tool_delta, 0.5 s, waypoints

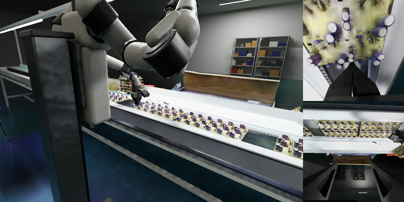R 120 22 749, 34 84 42, -78 0 63, 89. L -95 337 1073, 1 100 0, -74 1 -67, 0. Camera 334, 0 28 96, 100 0 0

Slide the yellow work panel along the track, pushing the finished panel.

R500500500500500500499 L510500484500500501500
